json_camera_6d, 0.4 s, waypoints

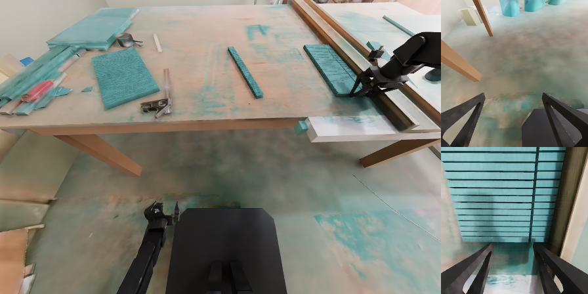R 539 -203 507, -1 37 93, 100 -3 2, 65. L -270 283 660, -8 -47 88, 99 7 13, 100. Base. Camera 362, 0 -50 -87
{"right": {"position": [0.539, -0.203, 0.507], "rotation": [-0.031, -0.927, 0.374, 0.999, -0.025, 0.020], "gripper": 0.065}, "left": {"position": [-0.270, 0.283, 0.660], "rotation": [0.126, -0.881, -0.457, 0.989, 0.074, 0.131], "gripper": 0.100}, "base": [0.000, 0.000, 0.000]}

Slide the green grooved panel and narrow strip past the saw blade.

{"right": {"position": [0.540, -0.203, 0.507], "rotation": [-0.031, -0.927, 0.375, 0.999, -0.025, 0.020], "gripper": 0.065}, "left": {"position": [-0.270, 0.283, 0.660], "rotation": [0.126, -0.881, -0.457, 0.989, 0.074, 0.131], "gripper": 0.099}, "base": [0.020, 0.000, 0.000]}
